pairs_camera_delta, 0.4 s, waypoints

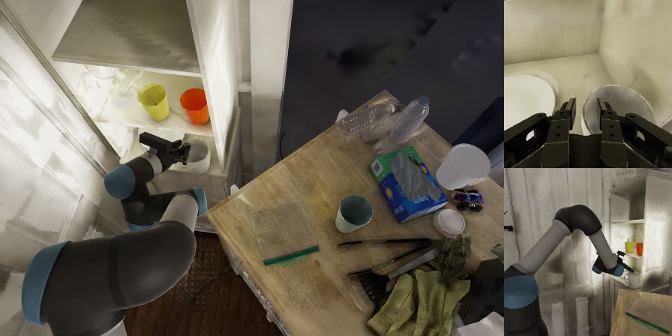R -225 -71 1097, 38 -39 84, 90 35 -25, 26. Camera 997, 0 -45 -89

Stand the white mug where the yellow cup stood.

position x=+3 y=+2 z=+12 rotation rx=-0.1 ry=+0.1 rz=-0.1 grip=-26
